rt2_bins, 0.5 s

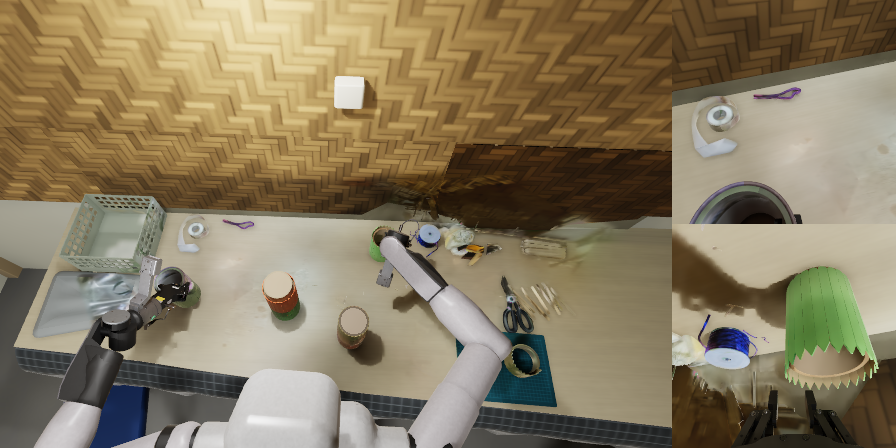R 610 -255 159, 54 -19 -82, 35 94 1, 25. L 416 419 172, 68 -21 -70, -26 -96 2, 10. Camera 52 -47 1259, 48 0 -88, 3 -100 2

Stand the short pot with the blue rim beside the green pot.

0 128 128 128 128 128 128 162 150 86 131 114 127 119 255
